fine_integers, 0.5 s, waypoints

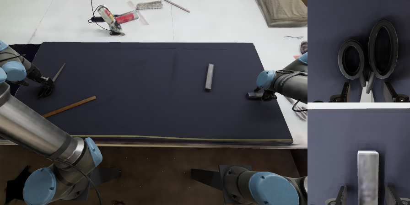R 466 -610 46, 1 -1 -100, -100 -1 -1, 59. L 522 683 43, 0 0 -100, 23 97 0, 52. Camera 75 3 762, 42 1 -91, 2 -100 -1
46605,-61000,4611,22310,-22117,124,5860,52229,68285,4335,3649,31184,-37,5181

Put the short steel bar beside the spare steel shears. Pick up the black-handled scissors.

46443,-60984,4794,22318,-22103,40,49,52149,68301,4271,3632,31199,-54,0
